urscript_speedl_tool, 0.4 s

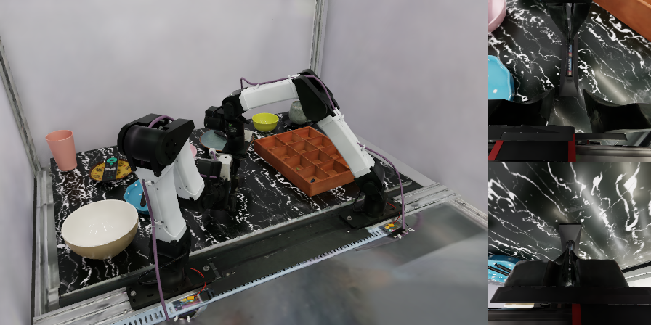R -34 663 1047, 3 99 11, 97 0 -26, 1. L -65 679 927, 23 47 85, 97 -1 -26, 62. Camera 705, 0 51 86, 100 0 0

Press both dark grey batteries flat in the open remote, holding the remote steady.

speedl(in_tool([0.000, 0.000, 0.000, 0.00, 0.00, 0.00]), a=5) # right
rq_move(248) # right
speedl(in_tool([-0.009, 0.002, 0.004, 0.01, -0.01, 0.00]), a=5) # left
rq_move(67) # left
